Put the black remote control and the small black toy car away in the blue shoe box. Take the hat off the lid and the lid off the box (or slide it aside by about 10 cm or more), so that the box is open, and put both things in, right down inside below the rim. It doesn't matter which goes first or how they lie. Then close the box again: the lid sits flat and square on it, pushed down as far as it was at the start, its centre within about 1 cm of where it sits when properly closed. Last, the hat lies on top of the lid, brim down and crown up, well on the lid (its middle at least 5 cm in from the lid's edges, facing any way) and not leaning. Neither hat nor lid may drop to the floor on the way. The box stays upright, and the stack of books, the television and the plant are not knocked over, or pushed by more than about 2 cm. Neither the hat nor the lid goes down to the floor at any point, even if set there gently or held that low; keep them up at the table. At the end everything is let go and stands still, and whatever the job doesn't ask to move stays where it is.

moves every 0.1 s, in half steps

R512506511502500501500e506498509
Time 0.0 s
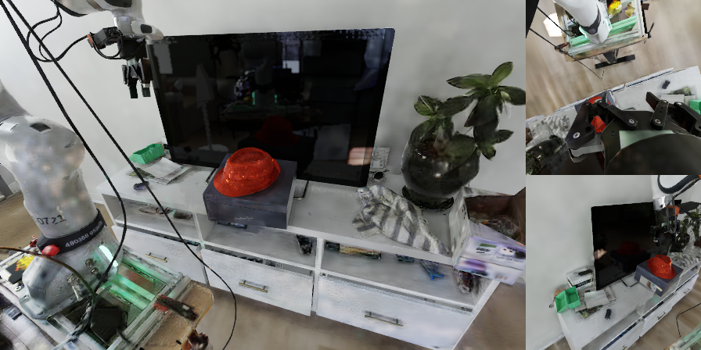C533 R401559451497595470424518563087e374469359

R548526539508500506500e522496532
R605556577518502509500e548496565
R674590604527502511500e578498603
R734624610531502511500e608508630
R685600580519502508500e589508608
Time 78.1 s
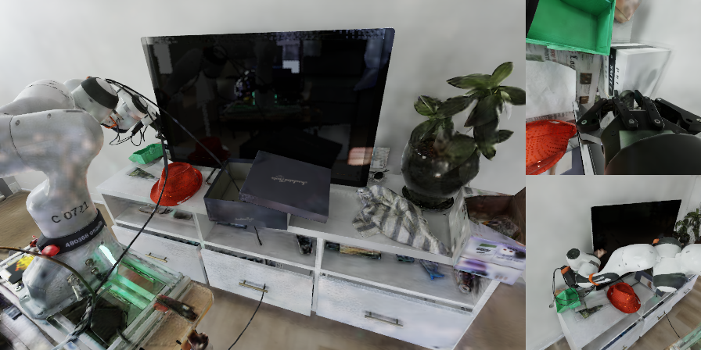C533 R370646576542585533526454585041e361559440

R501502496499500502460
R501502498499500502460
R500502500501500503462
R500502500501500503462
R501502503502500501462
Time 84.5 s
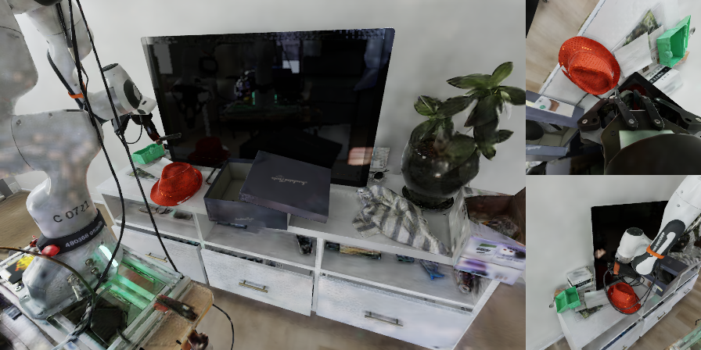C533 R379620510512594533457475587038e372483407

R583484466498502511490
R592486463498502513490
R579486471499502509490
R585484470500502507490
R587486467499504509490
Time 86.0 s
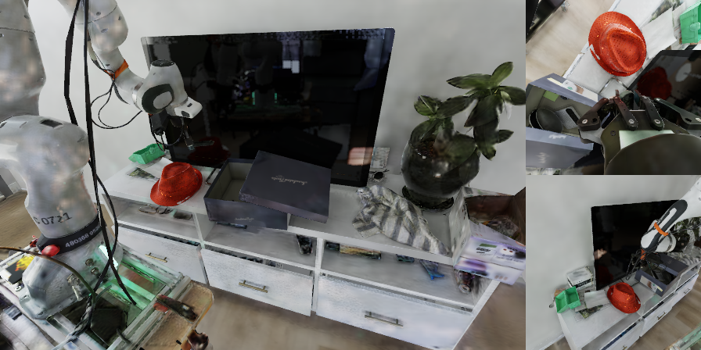C533 R419619492498596528464473589038e394478399

R576490469497504512490
R577490472497504515490
R586490468497506515490
R574488479498506513490
R577488479498506513490
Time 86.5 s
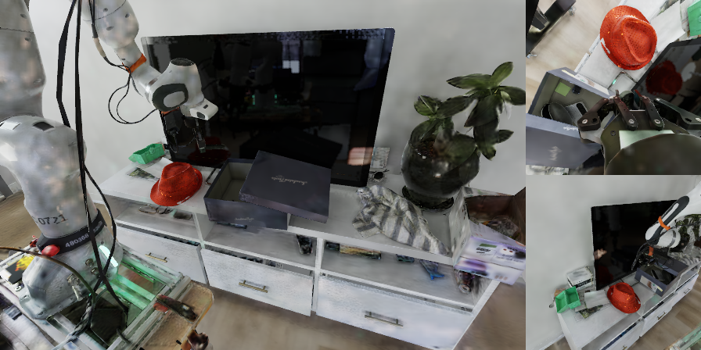C533 R431619485493597525467474591038e398478396

R577490479500506514490
R579490478500506514490
R578490480500504514490
R560492489499504512490
R551494496501504510490
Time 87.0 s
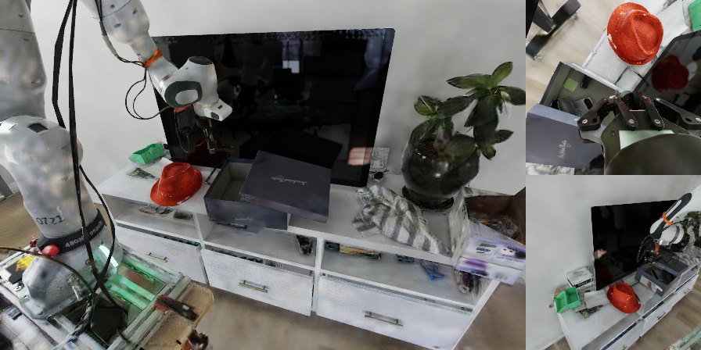C533 R441618479488596524469474591038e401478395

R544496498502504508490
R544498498502504508490
R544500498502504508490
R544500498501504510490
R543502500501506510490
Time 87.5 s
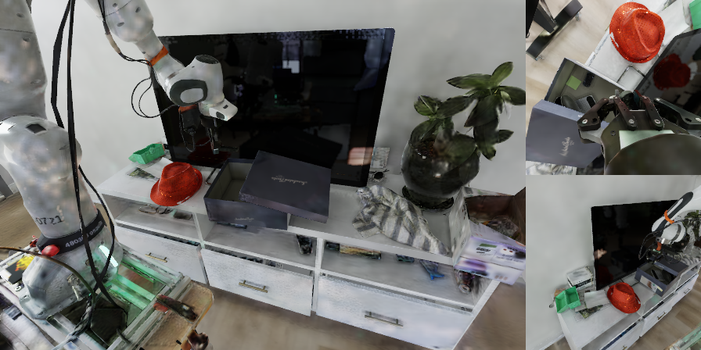C533 R445618477487596523470474592038e402478394

R542502502502506508490
R542502502502504508490
R537502503502504508490
R533502505503504507490
R529502507503504507490
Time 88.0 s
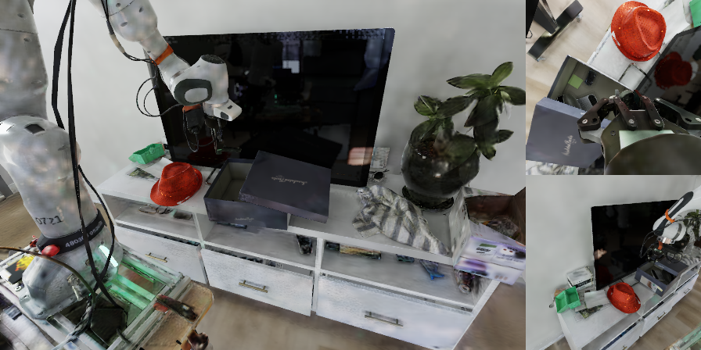C533 R448618476486596523471474592037e403478394

R526502508501504506490
R524502507501504506490
R524502507501504506490
R522502507502504504490
R514502507
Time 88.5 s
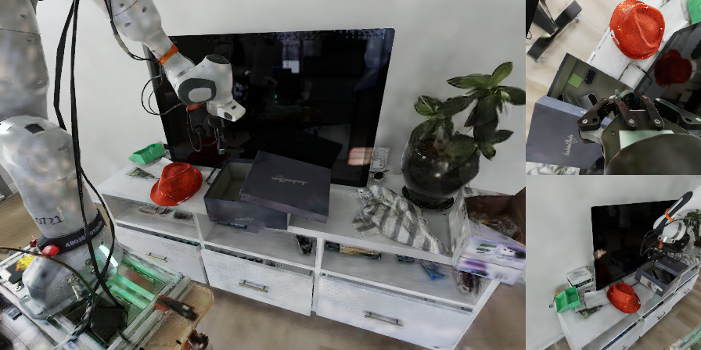C533 R451618477484596523473473592037e404479395

R505502503
hold
R494500501
R496498499
R496498499
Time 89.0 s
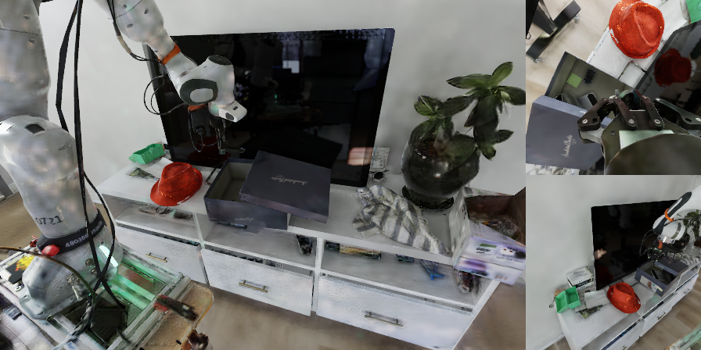C533 R451618478484596524473473592037e405479396

hold
hold
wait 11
R508528496499492502490
R517556492498484506490
R520570492498482506490
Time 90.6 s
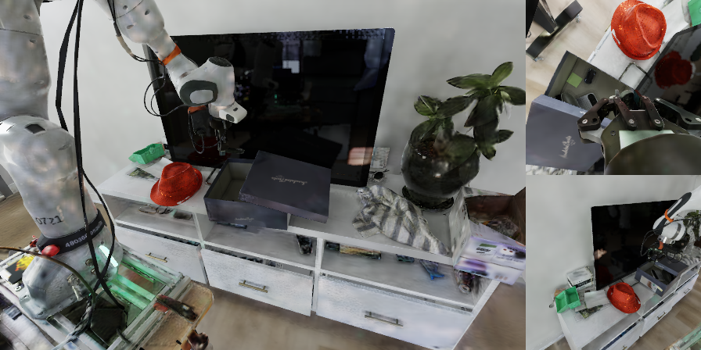C533 R451620476483596523470473591037e406480397

R528590494497480508490
R535602502496478509490
R539608507496476509490
R533592512499480509490
R531596518502500501490
